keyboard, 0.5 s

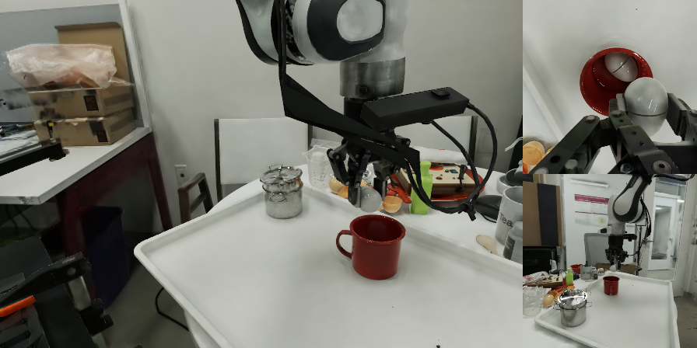R 152 271 508, 1 100 -1, -95 1 -32, 39. Camera 423, -3 39 92, 100 7 0

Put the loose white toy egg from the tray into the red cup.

> d4 f3 x38
